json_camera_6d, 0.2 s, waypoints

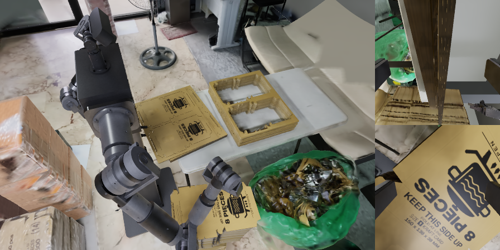R 169 284 1015, 26 51 82, 82 33 -46, 80. L -265 40 1484, 100 -4 3, 0 -60 -80, 80. Camera 1238, 0 -60 -80
{"right": {"position": [0.169, 0.284, 1.015], "rotation": [0.507, -0.793, 0.337, 0.824, 0.330, -0.462], "gripper": 0.080}, "left": {"position": [-0.265, 0.040, 1.484], "rotation": [-0.056, -0.801, 0.595, 0.001, -0.596, -0.803], "gripper": 0.080}}

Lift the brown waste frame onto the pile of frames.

{"right": {"position": [0.169, 0.285, 1.015], "rotation": [0.507, -0.793, 0.338, 0.824, 0.330, -0.461], "gripper": 0.080}, "left": {"position": [-0.265, 0.040, 1.484], "rotation": [-0.056, -0.801, 0.597, 0.001, -0.598, -0.802], "gripper": 0.041}}
